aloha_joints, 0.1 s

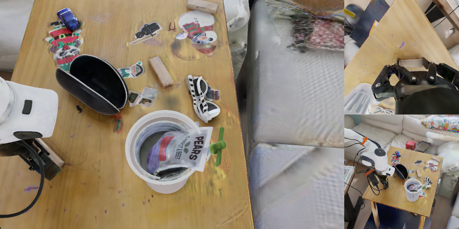R joints -2 -2 -8 -127 0 124 -47, 506 -86 16, -2 1 -100, -62 78 2, 75. Camera 720 -302 535, 8 45 -89, 99 -17 0
[-0.032, -0.031, -0.141, -2.224, -0.003, 2.166, -0.820, 0.85]

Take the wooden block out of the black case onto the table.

[-0.034, -0.024, -0.143, -2.228, -0.014, 2.197, -0.824, 0.40]
